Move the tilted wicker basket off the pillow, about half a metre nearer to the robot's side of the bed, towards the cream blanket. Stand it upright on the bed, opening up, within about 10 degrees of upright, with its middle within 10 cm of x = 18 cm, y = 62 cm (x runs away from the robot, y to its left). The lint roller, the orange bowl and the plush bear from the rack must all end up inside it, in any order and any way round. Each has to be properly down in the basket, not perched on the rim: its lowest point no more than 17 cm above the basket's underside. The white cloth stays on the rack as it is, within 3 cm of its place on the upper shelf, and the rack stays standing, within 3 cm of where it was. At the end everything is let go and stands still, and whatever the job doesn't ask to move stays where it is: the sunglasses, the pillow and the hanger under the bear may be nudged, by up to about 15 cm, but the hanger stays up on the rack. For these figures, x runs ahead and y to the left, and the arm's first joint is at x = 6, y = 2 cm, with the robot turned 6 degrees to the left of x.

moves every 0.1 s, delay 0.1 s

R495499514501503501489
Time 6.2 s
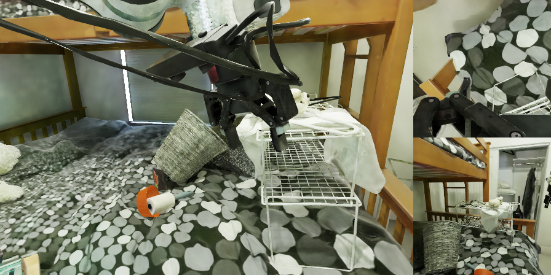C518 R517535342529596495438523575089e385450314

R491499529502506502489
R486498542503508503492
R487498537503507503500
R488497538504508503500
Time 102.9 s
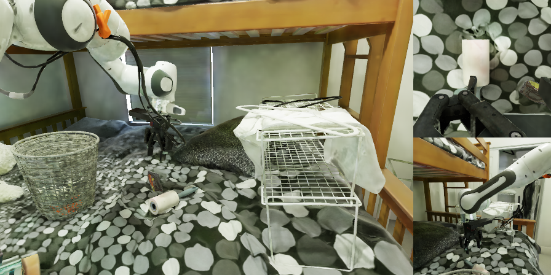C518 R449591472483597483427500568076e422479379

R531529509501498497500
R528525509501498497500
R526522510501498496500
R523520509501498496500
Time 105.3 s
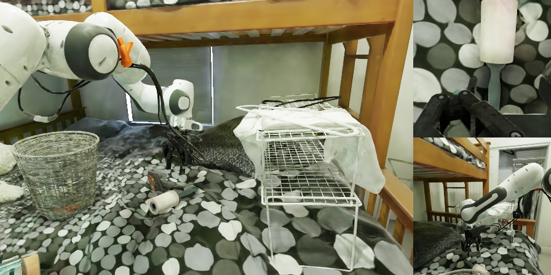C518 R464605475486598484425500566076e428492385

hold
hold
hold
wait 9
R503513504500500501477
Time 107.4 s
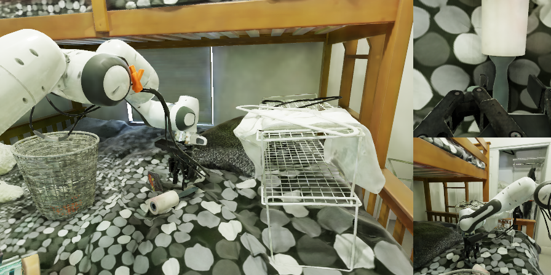C518 R467621478485597483426500567053e432506390

R509521512
R507518510
R507515509
R506513508
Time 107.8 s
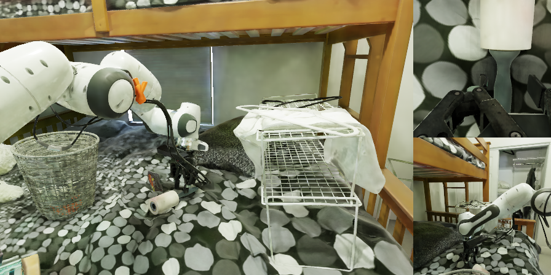C518 R468627480485597483426500568053e432512391

R506513507
R506513507
R506513506
R506511506
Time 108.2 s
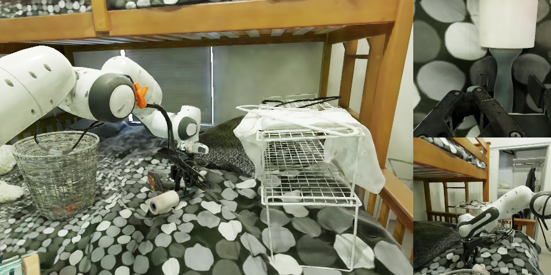C518 R468630480485597483426500568053e432515392

R505509506
R505506506
R505504506
R506503506
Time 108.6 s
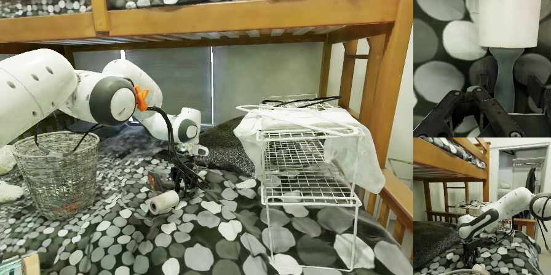C518 R468632480485597483426500568053e432516392

R506503505
R504503504
R502503503
R501502502
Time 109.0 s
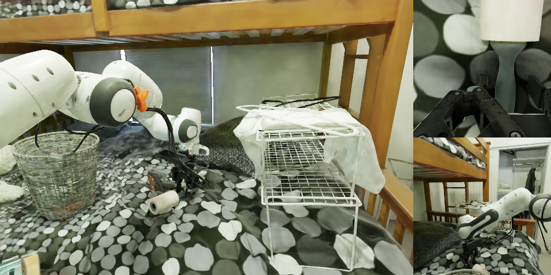C518 R469632481486598484426500567053e432517392

hold
hold
hold
hold
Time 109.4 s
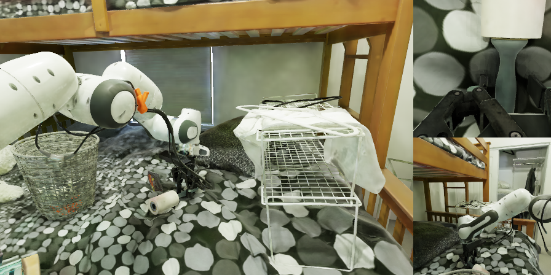C518 R470633482486598485425500566053e432518393

hold
hold
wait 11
R499499499499500501460
R499499499499500501460
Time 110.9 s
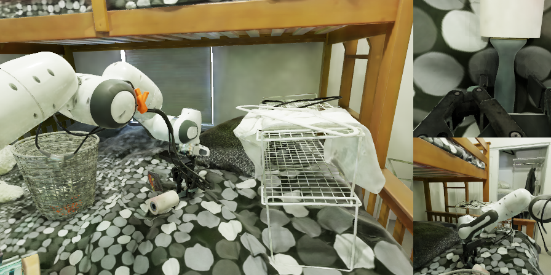C518 R469633482486598485425500567051e432518393

R499499498499500500460
R500499499500499500461
R500499499500499500471
R500499499500500500476
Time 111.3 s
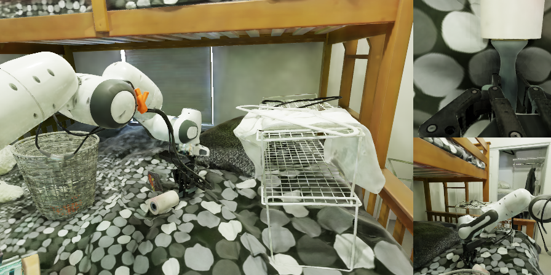C518 R469633482486598484425500566024e432518393

R500499499500500500476
R500499499500500500476
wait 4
R494479495
R487460491
R479441487501498500490
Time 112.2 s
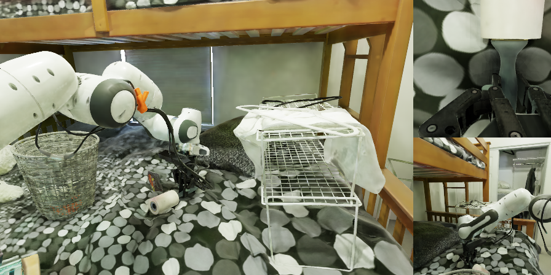C518 R469632481486598484425500566024e432516392

R471428484502497500490
R463423483504494500490
R458424482506491499490
R454428482509486498490
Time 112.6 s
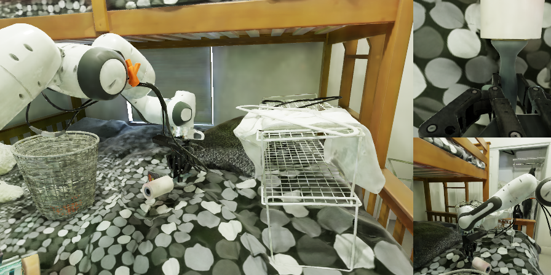C518 R464613481487598486422498563024e429500388

R451431482512483498490
R450433483513481497490
R449433483514480497490
R450433484515479497490
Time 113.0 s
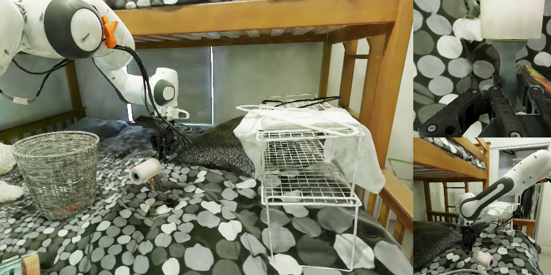C518 R451593480490599495413494549024e422479378

R451433485516479497490
R451433486516479497490
R452434487516479497490
R450436489516478496490
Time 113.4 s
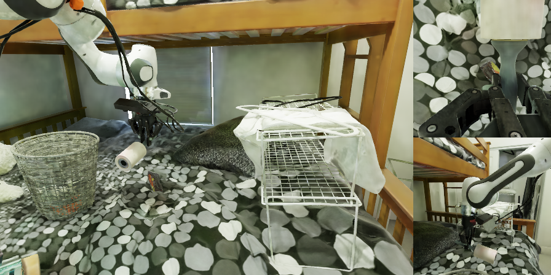C518 R434571478491599509404489525024e412463364

R450437491517478496490
R448439494517479495490
R447441495517479495490
R445443497517480495490
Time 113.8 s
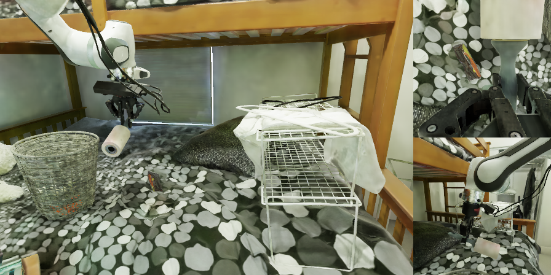C518 R420555477489597520401488504024e404456352

R444445498516480495490
R442447500516480495490
R440448502516480495490
R438449504517480495490
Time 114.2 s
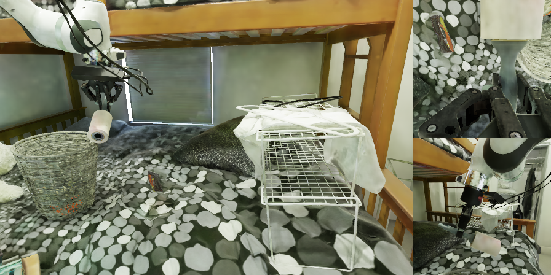C518 R401537477485593533403492479024e394451340

R437450505517480496490
R457465503512486497490
R477479502508492497490
R493491502505497498490
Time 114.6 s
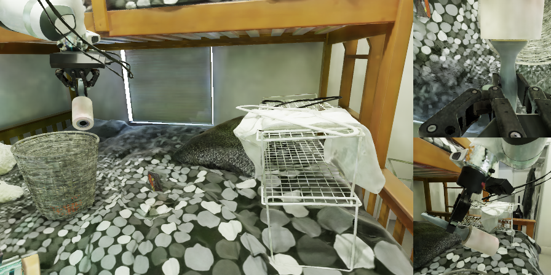C518 R386526477481590540407496464024e389450334

R499497504504499498490
R500497505504499499490
R500496505504500499490
R499496504
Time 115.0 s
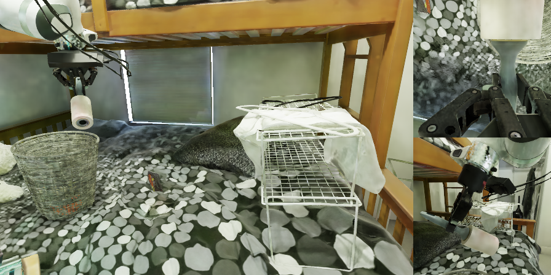C518 R385525477481589542407498462024e388450333

R498496502
R498497501
R498498500
hold
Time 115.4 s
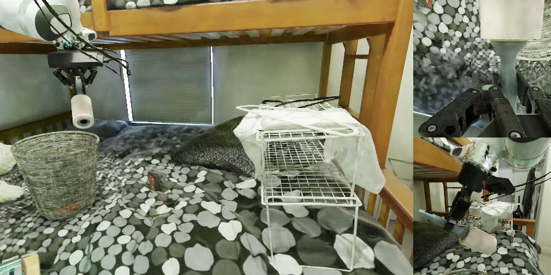C518 R385524478482588543407499462024e388450333

hold
hold
hold
hold
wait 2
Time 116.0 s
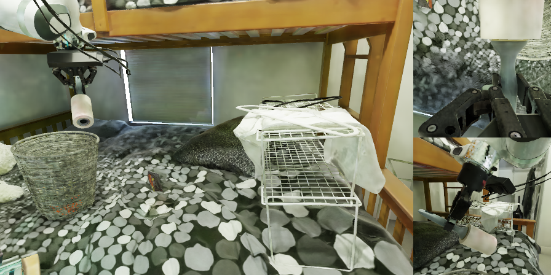C518 R385524478482588544407500462024e388450332

hold
R485504499
R471508499
R458511498
R465509498
R466514498
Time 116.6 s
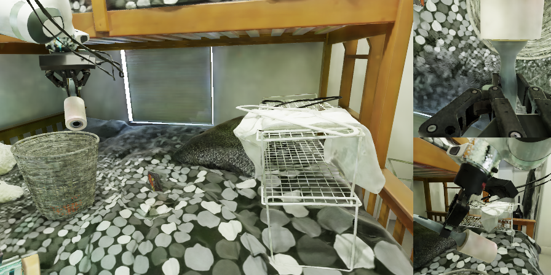C518 R375527478481588544408499461024e387450332

R468518498
R466524499
R474520500
R479528502
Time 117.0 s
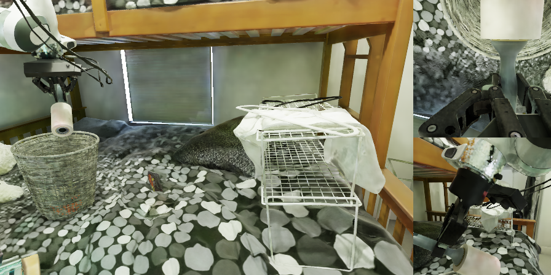C518 R365532476481588544408499462024e386450333

R483535504
R484544505
R487536506
R489539506
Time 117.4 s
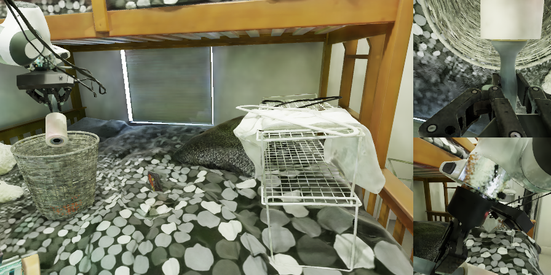C518 R362540475482588544407500463024e386450335

R491540507
R492546507
R492538506
R491540506
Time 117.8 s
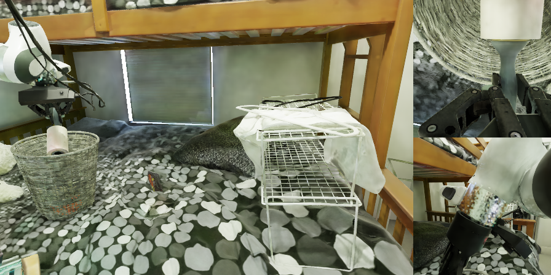C518 R361551475482588544407500463024e388451341

R490542506
R490545506
R490539506
R490536506
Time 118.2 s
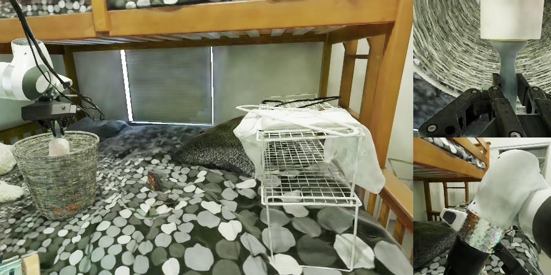C518 R359564475483588544407500463024e392453349

R492531507
R492527506
R493525505
R493522505
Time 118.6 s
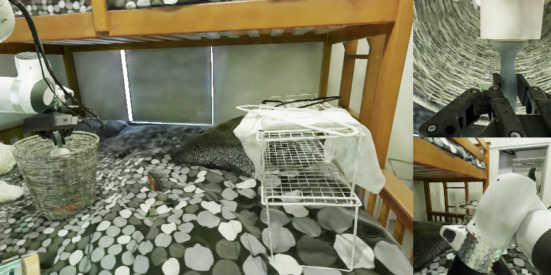C518 R359571476482588544407500463024e394455354

R493519505
R493516504
R494515504
R494515504
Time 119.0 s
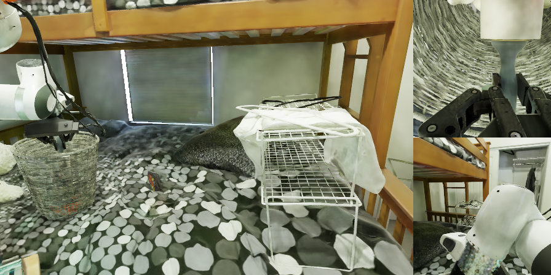C518 R358575476482588544407499463024e395457357

R494515504
R494514504
R495511504
R495508504
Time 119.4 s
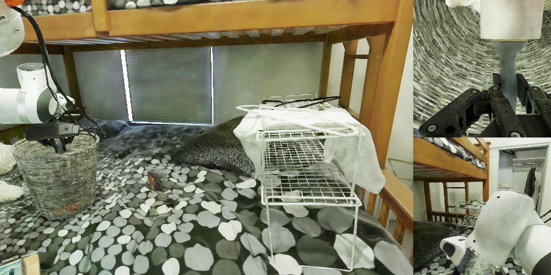C518 R358578476482588544407499463024e395458359

R495507504
R495506504
R495506504
R495505504
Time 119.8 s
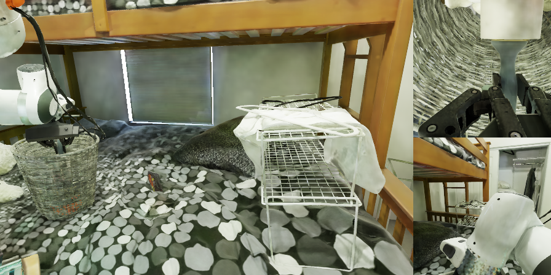C518 R358579476482588544407500463024e395458360

R497503504
R498501504
R500500504
R500499503
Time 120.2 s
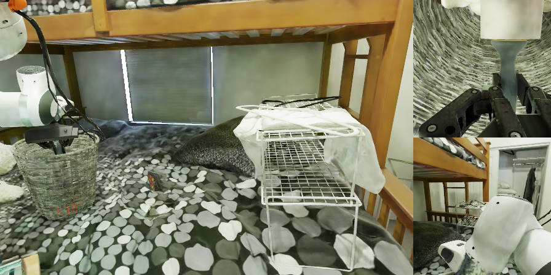C518 R357580476482588544407500463024e395459361

hold
hold
hold
hold
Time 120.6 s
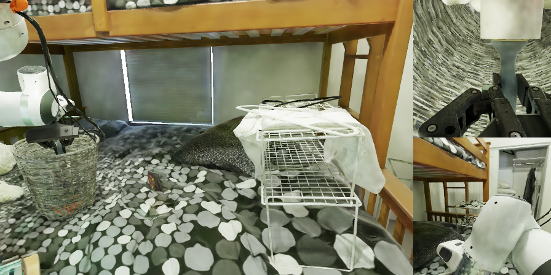C518 R357580477482588544407500463024e395459362

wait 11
R500500499499500500529
R500500499499500500529
R500499499500500500529
R500499500500500500520
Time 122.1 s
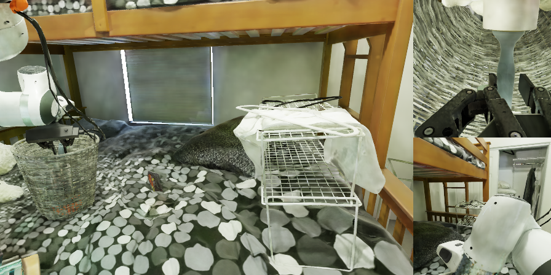C518 R357580477482588543407499463037e395459362

R500499500500500500511
hold
hold
hold
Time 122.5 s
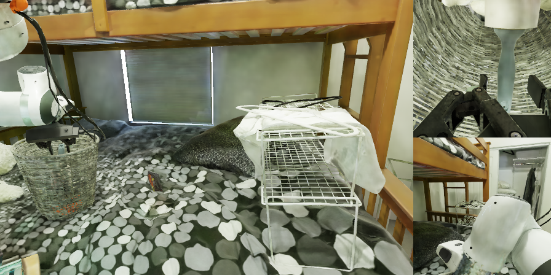C518 R357580477482588543407500462053e395458360

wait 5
R503479494
R505457488
R508438484496499498500
R511428480492499495500
R511427481487498492500
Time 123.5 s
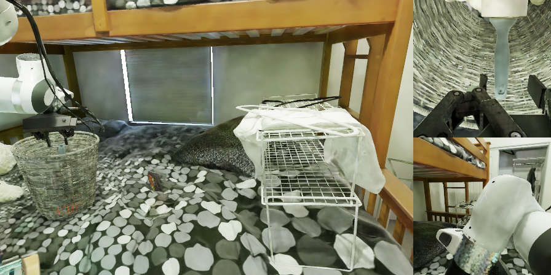C518 R357569475481590540407497463053e394455354

R508429485483498491500
R506434490481499492500
R506438495479500492500
R506460502486500495500
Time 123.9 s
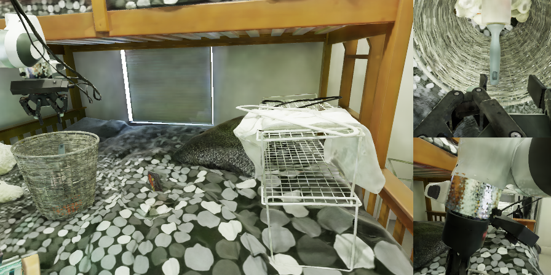C518 R359547468491597523407500462053e388451341

R505480509492500498500
R502499512497500500500
R501509512
R500510511
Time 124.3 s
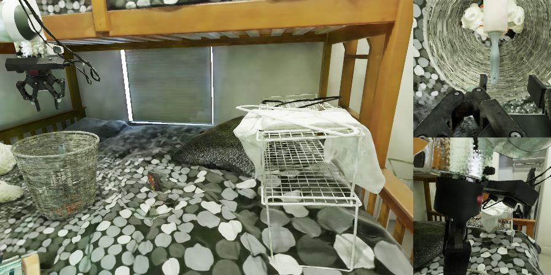C518 R361538467495599514407501463053e389451342

R499507511
R499504510
R499501508
R500500505
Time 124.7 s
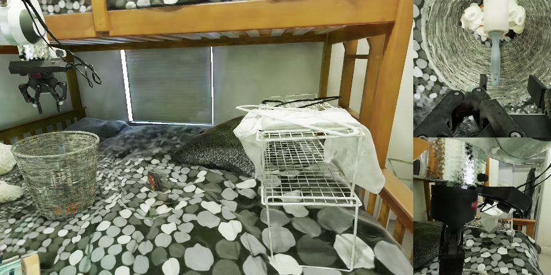C518 R361540468495599513407500462053e390452345

R500499502
hold
hold
hold
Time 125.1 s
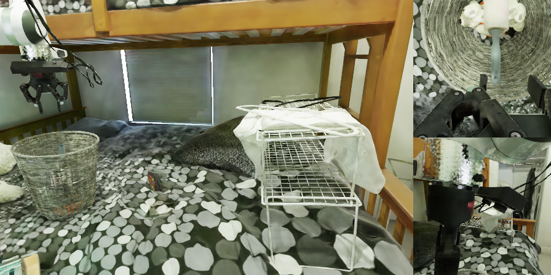C518 R361540470494599513407499462053e391452346

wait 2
R501500498
R501500498
R501500498
R501500498
R501500498
R501500498
R501500498
R501501498
R501501498
hold
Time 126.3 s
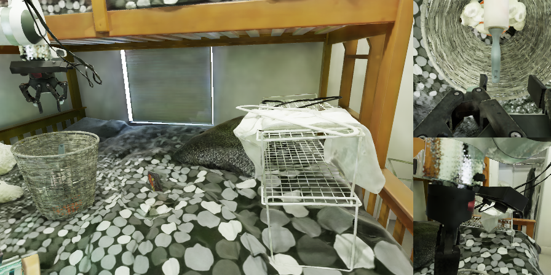C518 R361540469494599514407500462053e390452345

hold
hold
hold
hold
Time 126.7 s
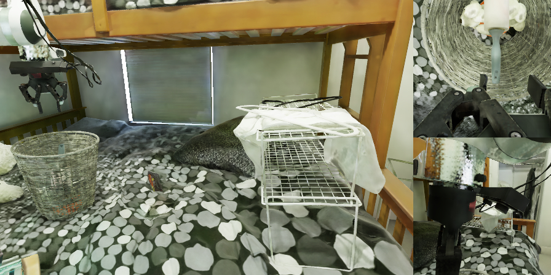C518 R361540469495599514407500462053e390452345

done
